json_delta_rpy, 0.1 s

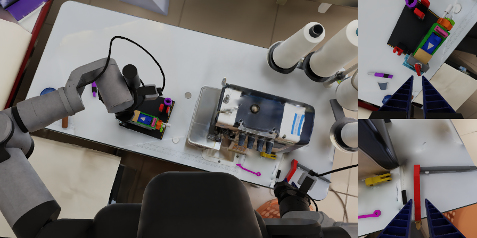R 125 -392 45, 54 -25 -80, -48 -88 -4, 26. L 359 172 175, 1 -1 -100, -97 -25 -1, 19. Camera 145 -1 1159, 18 0 -98, 0 -100 0

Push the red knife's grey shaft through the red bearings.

{"right": {"position": {"x": 0.6, "y": -0.6, "z": -1.1}}, "left": {"grip": 0.19}}
